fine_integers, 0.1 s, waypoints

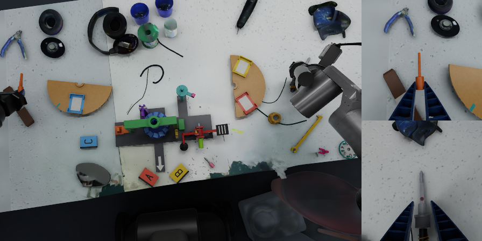R 491 -502 52, 45 -36 -82, -62 -78 0, 31. L 525 441 64, 62 -2 -79, -3 -100 0, 14. Camera 241 -57 859, 17 -2 -99, -11 -99 0
49104,-50238,5167,26644,-9310,8388,3128,52483,44133,6372,29569,-422,10190,1425

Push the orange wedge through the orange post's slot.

49053,-50348,5175,26638,-9312,8374,3028,52499,43749,6353,29631,-318,10146,0
